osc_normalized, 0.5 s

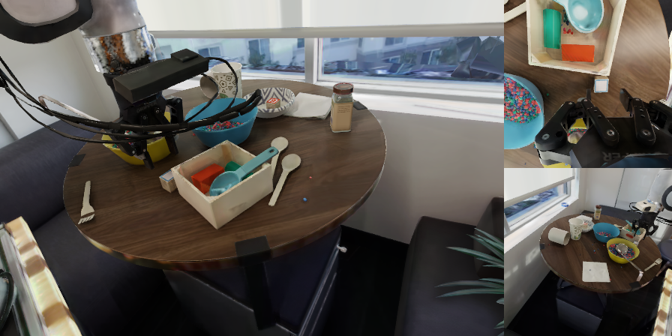R 387 -133 77, -1 -2 -100, -99 -10 1, 52. Camera 227 -583 354, 51 62 -60, 71 -70 -11

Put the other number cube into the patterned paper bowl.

[0.004, -0.003, -0.157, 0.005, 0.001, 0.015, -0.18]
